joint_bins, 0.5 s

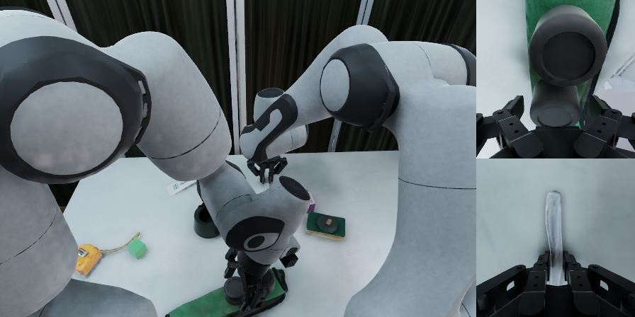R joints 5 35 13 -114 -14 148 -23, 574 -57 21, 0 0 -100, 10 -99 0, 15. L joints -9 7 -41 -157 13 138 -45, 182 34 43, -19 37 -91, -89 -45 0, 80. Camera -152 0 781, 73 4 -68, 2 -100 -3

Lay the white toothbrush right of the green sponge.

128 128 128 128 128 128 128 0 128 128 128 128 128 128 128 241
